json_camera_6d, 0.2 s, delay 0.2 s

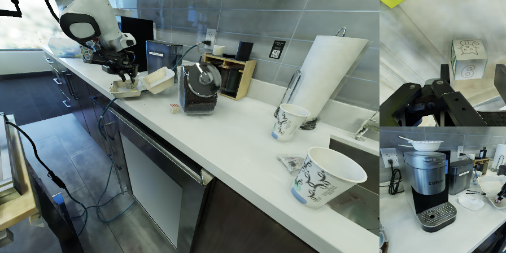R -317 -242 758, -1 54 84, -98 -18 11, 47. Camera 298, 9 -83 -55
{"arm": {"position": [-0.317, -0.242, 0.758], "rotation": [-0.211, 0.821, -0.531, -0.977, -0.183, 0.106], "gripper": 0.047}}

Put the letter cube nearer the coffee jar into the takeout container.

{"arm": {"position": [-0.291, -0.267, 0.702], "rotation": [-0.303, 0.781, -0.546, -0.952, -0.271, 0.141], "gripper": 0.064}}
